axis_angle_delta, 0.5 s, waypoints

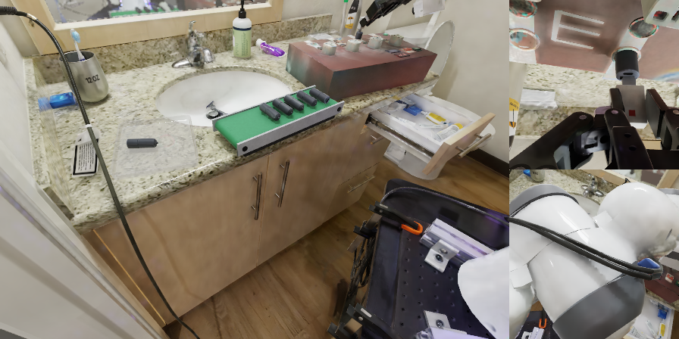R 680 396 148, 27 58 -77, -90 43 0, 23. Camera -309 314 354, 65 30 -70, 45 -89 4

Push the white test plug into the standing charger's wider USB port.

position: 0.0 0.1 -0.6; rotation: -0.41 0.32 -0.86 0.4; gripper: 0.0
